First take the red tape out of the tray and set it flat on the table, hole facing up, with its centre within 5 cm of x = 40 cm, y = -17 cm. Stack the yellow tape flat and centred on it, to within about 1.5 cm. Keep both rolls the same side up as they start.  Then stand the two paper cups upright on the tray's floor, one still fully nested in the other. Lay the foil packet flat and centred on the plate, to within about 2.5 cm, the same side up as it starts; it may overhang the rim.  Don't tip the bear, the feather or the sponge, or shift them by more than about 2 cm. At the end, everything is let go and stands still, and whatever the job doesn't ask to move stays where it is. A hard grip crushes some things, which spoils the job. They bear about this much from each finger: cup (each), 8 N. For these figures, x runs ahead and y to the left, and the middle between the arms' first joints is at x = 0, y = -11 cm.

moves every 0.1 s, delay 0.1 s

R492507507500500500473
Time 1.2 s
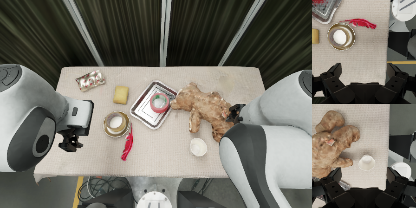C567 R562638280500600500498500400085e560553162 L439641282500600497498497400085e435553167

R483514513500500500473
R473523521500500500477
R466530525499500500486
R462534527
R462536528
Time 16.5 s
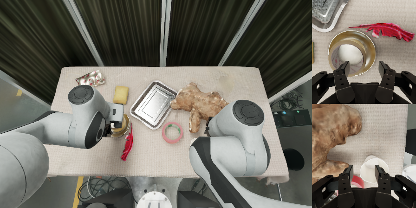C567 R556674283501600500497500400042e560546185 L449687300500600500499500400056e439546215

R534482483499497501500
R534482483499497500500
R539480482499496500500
R531483484499496501500
R532482484499497501500
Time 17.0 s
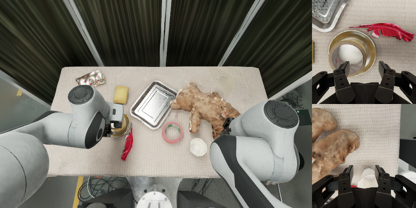C567 R571669280501600500497500400042e560547178 L449687300500600500500500400056e439546215

R533481484499497501500
R538480484499496501500
R529482487499496501500
R531481487499496502500
R532480487499496501500
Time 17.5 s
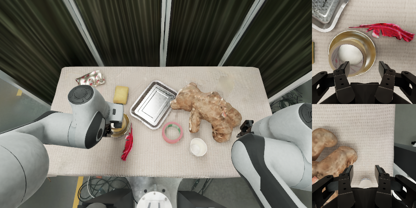C567 R584664277501600501497501400042e559549172 L449687300500600500500500400056e439546215

R538478487499497501500
R529481489499497502500
R530481489498497502500
R528482489498496502500
R528482489498496501500
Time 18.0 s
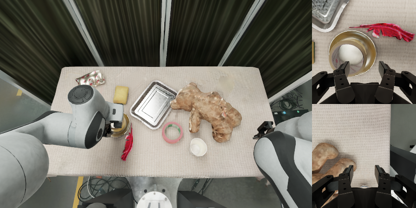C567 R597659275501600501497501400042e559550171 L449687300500600500500500400056e439546215

R525484490498496502500
R519486491498496502500
R515488492498496502500
R512490493498496502500
R510492493498496502500
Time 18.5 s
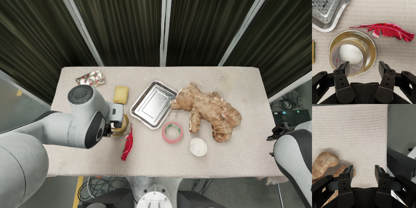C567 R607655273502600502497502400042e558550170 L449687300500600500500500400056e439546215

R508492494498496502500
R507493494498497502500
R507493494497497502500
R508493494497496502500
R505494495497496502500
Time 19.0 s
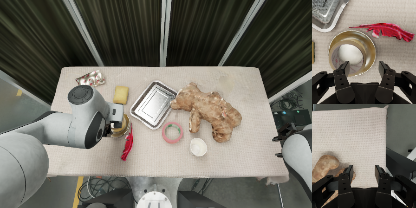C567 R610654272502600502497502400042e559550170 L449687300500600500500500400056e439546215

R503496496498496502500
R500497496498496502500
R499498496498496502500
R499498496498497502500
R499498496497497502500
